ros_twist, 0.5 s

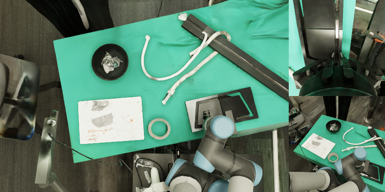R 258 26 45, 0 -4 -100, -96 -26 1, 17. Camera 260 294 1218, 10 1 -99, 4 -100 -1

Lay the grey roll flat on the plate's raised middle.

twist: {linear: {x: 0.000, y: 0.006, z: 0.026}, angular: {x: 0.00, y: 0.00, z: 0.00}}
gripper: {position: 0.018}
